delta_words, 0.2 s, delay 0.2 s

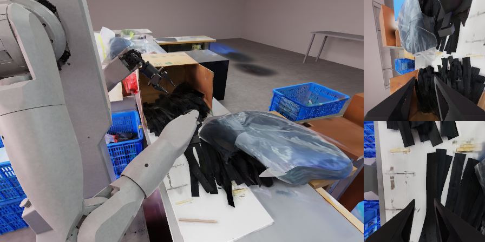R 11 572 659, -14 93 34, 95 3 30, 41. L -57 346 824, 73 68 -2, -67 71 -24, 43. Camera 628, 0 54 84, 100 0 0

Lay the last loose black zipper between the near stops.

R left 31 up 2 away 50 tipaway 2 ccw 4 open 2 L right 0
